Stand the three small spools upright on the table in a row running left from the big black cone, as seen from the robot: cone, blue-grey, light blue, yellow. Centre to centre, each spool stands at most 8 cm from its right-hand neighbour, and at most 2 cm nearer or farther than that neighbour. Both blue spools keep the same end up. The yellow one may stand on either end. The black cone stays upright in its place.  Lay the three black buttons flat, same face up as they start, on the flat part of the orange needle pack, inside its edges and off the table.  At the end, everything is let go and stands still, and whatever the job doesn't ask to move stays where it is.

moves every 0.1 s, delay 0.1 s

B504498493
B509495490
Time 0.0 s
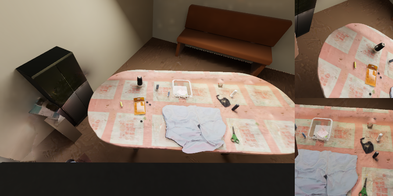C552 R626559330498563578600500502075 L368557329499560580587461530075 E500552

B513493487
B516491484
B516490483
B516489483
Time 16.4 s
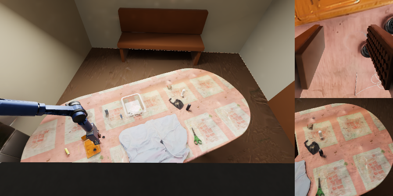C552 R626562323500563578600500501075 L414729328499600500477500597037 E500552

L510506517500508500500
L505508508500504500500
L502509502
L500505499
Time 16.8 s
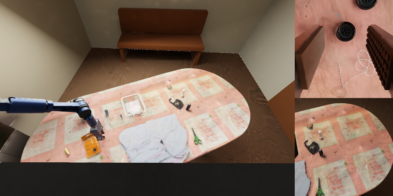C552 R626562323500563578600500501075 L417731333499600500485500599037 E500552

hold
hold
hold
L500503499500502500500
L500506500500503500500
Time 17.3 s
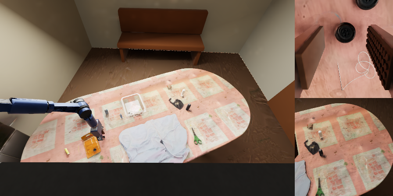C552 R626562323500563578600500501075 L417732333500600500486500599037 E500552

L499507500
L500505499
L500503499500501500495
L500501499500501500495
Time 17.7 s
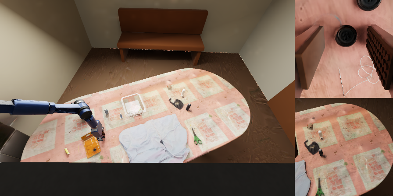C552 R626562323500563578600500501075 L417734333500600500488500599036 E500552

L500500499500500500492
L500500500500500500492
L500500500500500500492
L500500500500500500492
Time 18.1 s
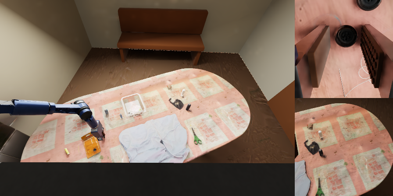C552 R626562323500563578600500501075 L417734333500600500488500599024 E500552

L500500500500500500492
L500500500500500500492
L500500500500500500492
L500500500500500500495
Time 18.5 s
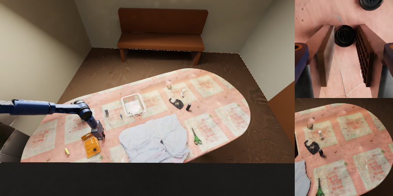C552 R626562323500563578600500501075 L417734332500600500488500599019 E500552

L501500500500500500495
L500500500500500500506
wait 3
L500493500
L500486500
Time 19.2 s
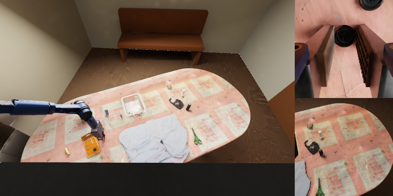C552 R626562323500563578600500501075 L417734332500600500488500599019 E500552

L493485494
L485488488
L472494478
L463498469
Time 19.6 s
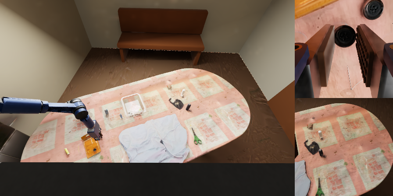C552 R626562323500563578600500501075 L411728327500600501488499599019 E500552

L463500469
L467500472
L477504480
L486508488
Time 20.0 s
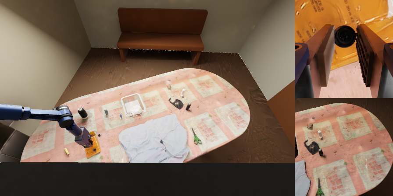C552 R626562323500563578600500501075 L397729316500600500488500599019 E500552

L494509495
L498509498
L500505499
hold
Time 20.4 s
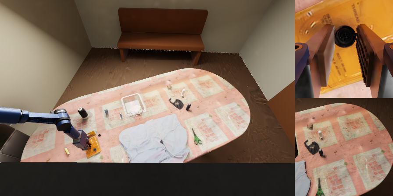C552 R626562323500563578600500501075 L397732315500600500488500599019 E500552

hold
hold
L500500500500500500514
L500500500500500501512
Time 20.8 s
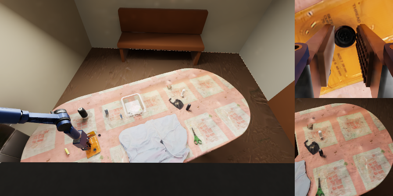C552 R626562323500563578600500501075 L397732315500600500488500599021 E500552

L500493500500499501516
L501485501500499500509
L504485509500496500506
L507488515500493500500
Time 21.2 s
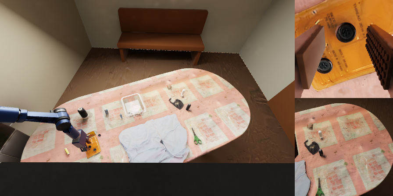C552 R626562323500563578600500501075 L397728316499600500485500599037 E500552

L515493527500487500500
L520498538500481500500
L521500538500482500500
L519500533500485500500
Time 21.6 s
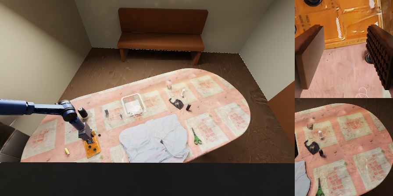C552 R626562323500563578600500501075 L404726329499600499462500593037 E500552

L514507523501489500500
L509514514501493500500
L504514505500497500500
L502512501
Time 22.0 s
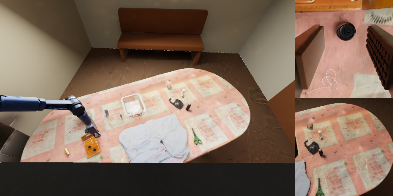C552 R626562323500563578600500501075 L408730336500600500452500588037 E500552

L500507499
L500502499
hold
hold
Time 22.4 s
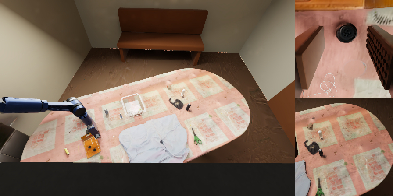C552 R626562323500563578600500501075 L408732336500600500452500587037 E500552

L500504500
L499507501
L500507500
L500505500
L500502500499500500495
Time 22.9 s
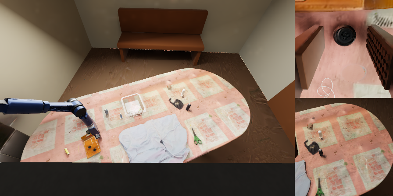C552 R626562323500563578600500501075 L408734336499600500452500587037 E500552

L500501499499500500495
L500500500500500500492
L500500500500500500492
L500500500500500500492
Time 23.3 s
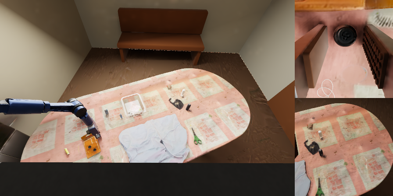C552 R626562323500563578600500501075 L408734336500600500452500587027 E500552

L500500500500500500492
L500500500500500500492
L500500500500500500492
L500500500500500500492
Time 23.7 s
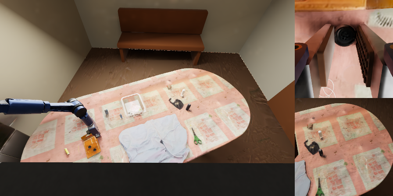C552 R626562323500563578600500501075 L408734336500600499451500587019 E500552

L500500500500500500495
L500500500500500500495
L500500500500500500506
hold
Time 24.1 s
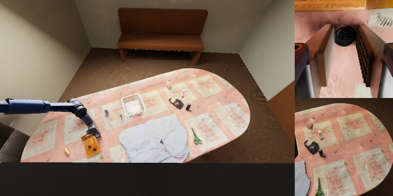C552 R626562323500563578600500501075 L408734336500600499451500587019 E500552

hold
hold
L500494500
L500487500
L498482498
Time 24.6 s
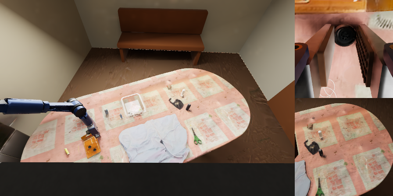C552 R626562323500563578600500501075 L408732336500600499451501587019 E500552

L495479496
L486486488
L479494480
L478500478
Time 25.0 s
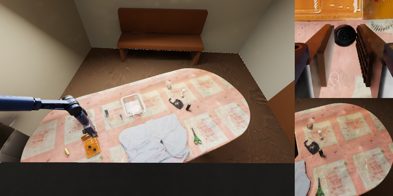C552 R626562323500563578600500501075 L403726331500600500452500588019 E500552

L479503480
L487510487
L494516494
L499514497
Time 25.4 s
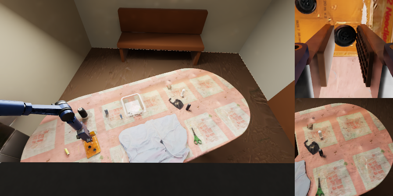C552 R626562323500563578600500501075 L397729326500600500451500587019 E500552

L500510498
L501505500
hold
hold
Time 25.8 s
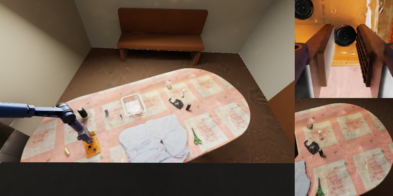C552 R626562323500563578600500501075 L398732326500600499451500587019 E500552

hold
L500500500500500500514
L500500500500500500512
L500493500500500500524
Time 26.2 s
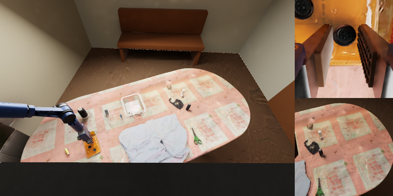C552 R626562323500563578600500501075 L398732326500600499451500587029 E500552

L500485500500500500517
L501478507501498499511
L502475512502496499500
L505481526503492497500
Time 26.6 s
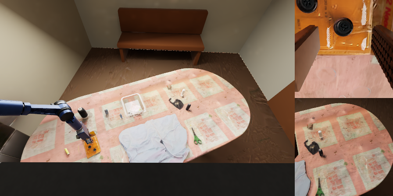C552 R626562323500563578600500501075 L398724327501600500449500586045 E500552

L509488538503488495500
L510490545504485495500
L512491549505485494500
L513491550506485494500
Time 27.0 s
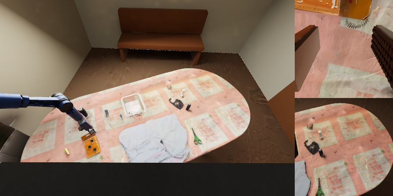C552 R626562323500563578600500501075 L403719345508599507432501574045 E500552

L512491549506484495500
L512491547506485496500
L512492545506486496500
L510493537505488497500
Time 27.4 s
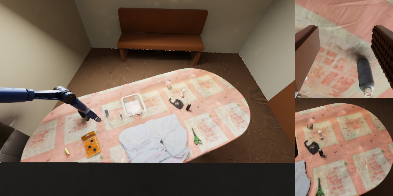C552 R626562323500563578600500501075 L408716365512598518417500556045 E500552

L508494529504490497500
L505496520503494498500
L503498512502497499500
L502499505
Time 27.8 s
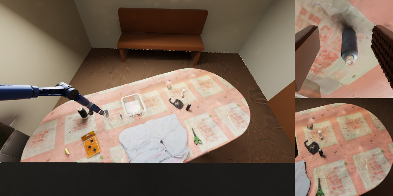C552 R626562323500563578600500501075 L410714374513596524412500547045 E500552

hold
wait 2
L501505504
L502511509
L505518513500500500495
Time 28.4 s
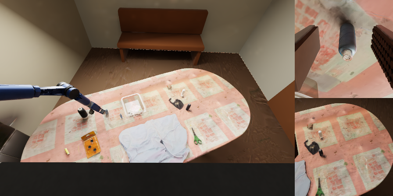C552 R626562323500563578600500501075 L411716377513596524412500547045 E500552

L507522515500499500495
L508523514499499500492
L508522513499500500493
L508516509500500500495
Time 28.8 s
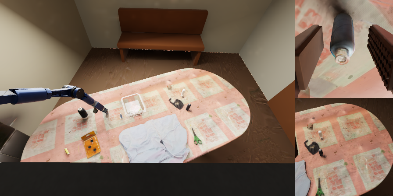C552 R626562323500563578600500501075 L414725384513596524412500547035 E500552

L506511504
L502505502
hold
hold
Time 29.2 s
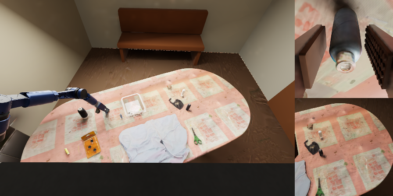C552 R626562323500563578600500501075 L415727385513596524412500547034 E500552

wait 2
L500500500500500500495
L500500500500500500495
L500501500500500500492
L500500500500500500492
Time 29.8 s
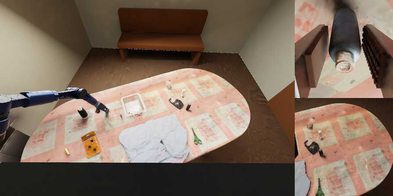C552 R626562323500563578600500501075 L415727385513596524412500547027 E500552

L500500500500500500492
L500500500500500500492
L500500500500500500492
L500500500500500500492
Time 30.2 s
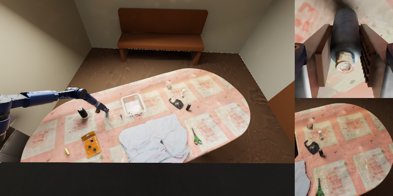C552 R626562323500563578600500501075 L415727385513596524412500547020 E500552

L500500500500500500495
L500500500500500500506
L500493500
L500486500
